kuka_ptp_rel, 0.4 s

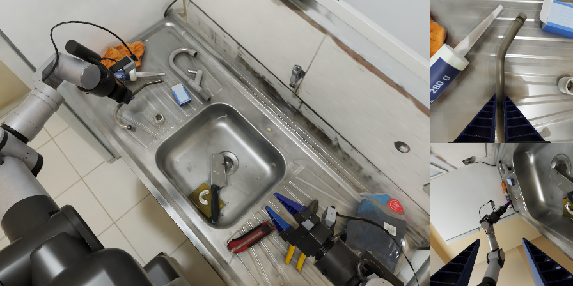R joints -42 -42 33 -82 -133 59 -66, 392 24 176, 5 99 -15, -36 -12 -93, 67. L joints 8 71 17 -76 80 64 110, 325 614 38, 42 3 -91, 7 -100 0, 13. Camera 197 30 925, 24 27 -93, 75 -67 0

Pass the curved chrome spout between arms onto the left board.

R: PTP_REL {A1 -0.06, A2 -0.01, A3 -0.05, A4 0.17, A5 -0.04, A6 0.15, A7 -0.01}
R: GRIP(68.3)
L: PTP_REL {A1 -0.98, A2 -1.13, A3 -1.39, A4 1.12, A5 -0.74, A6 -1.08, A7 0.70}
L: GRIP(7.7)
